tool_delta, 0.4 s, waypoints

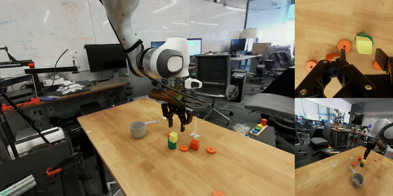R 102 317 537, -1 100 -1, -72 0 69, 56. Camera 429, -2 32 95, 100 6 0

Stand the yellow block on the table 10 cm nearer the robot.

R500515538500499496501
